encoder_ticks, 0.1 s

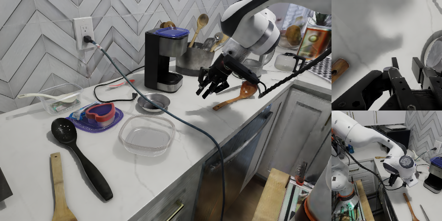R joints -12 -10 -21 -138 36 132 -11, 467 -196 82, 37 34 -86, 64 59 50, 26. Camera 159 509 468, 47 -70 -53, -81 -58 6
1908,1937,1812,477,2463,3548,1928,26

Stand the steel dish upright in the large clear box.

1934,1999,1833,543,2486,3554,1958,26
